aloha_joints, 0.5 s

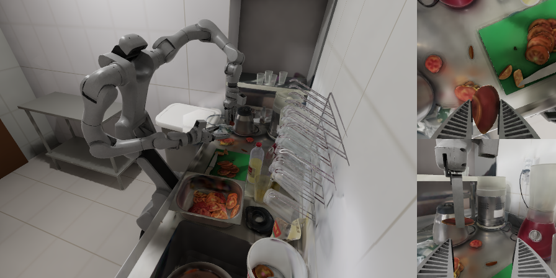R joints -95 -10 -33 -121 -10 -14 23, 377 210 216, 56 81 -19, 82 -57 1, 99. L joints -67 62 155 -110 -127 61 21, 389 338 221, 0 0 -100, -37 -93 0, 43. Camera 656 -802 878, -28 77 -56, 94 34 0
[-1.171, 1.078, 2.707, -1.923, -2.221, 1.069, 0.372, 0.36, -1.666, -0.180, -0.570, -2.114, -0.178, -0.250, 0.395, 0.83]

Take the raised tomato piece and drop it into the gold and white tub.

[-1.171, 1.078, 2.707, -1.923, -2.221, 1.069, 0.372, 0.34, -1.694, -0.198, -0.631, -2.140, -0.201, -0.229, 0.422, 0.83]
